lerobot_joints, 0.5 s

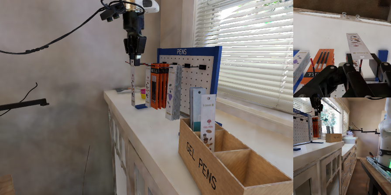R joints -7 -4 9 -104 -1 101 15, 547 15 237, 0 -1 -100, 22 98 -1, 33. Camera 163 -463 272, 66 70 -27, 73 -68 0
{"j1.pos": -7.5, "j2.pos": -3.5, "j3.pos": 9.3, "j4.pos": -104.0, "j5.pos": -0.6, "j6.pos": 101.2, "j7.pos": 15.2, "grip.pos": 37}

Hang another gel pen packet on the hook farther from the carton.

{"j1.pos": -7.5, "j2.pos": -2.2, "j3.pos": 9.3, "j4.pos": -102.6, "j5.pos": -0.7, "j6.pos": 101.0, "j7.pos": 15.3, "grip.pos": 22}
